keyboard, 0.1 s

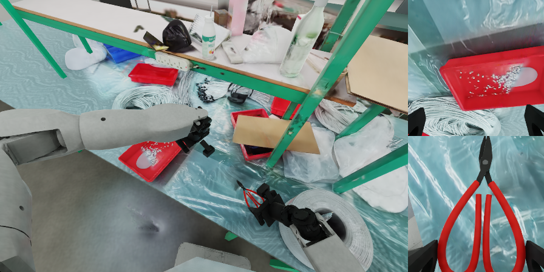R 218 702 169, -40 78 48, 78 1 63, 77. L -59 608 402, -22 95 21, -71 -1 -71, 89. Base. Head 12 54. Camera 886, 0 81 58, 100 0 0

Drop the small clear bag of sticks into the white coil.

R> a18 f17 w8 k1 x40
